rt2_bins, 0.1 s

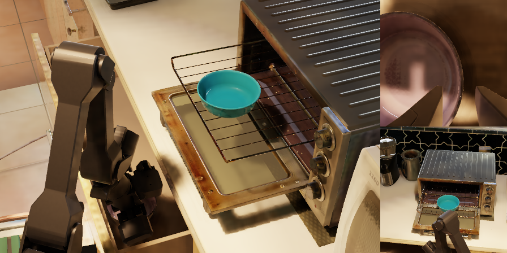R 163 250 -142, 28 29 -91, 11 -96 -27, 19. Camera 73 -652 902, 17 73 -67, 97 -23 0

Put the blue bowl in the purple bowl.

0 127 127 142 128 128 128 195
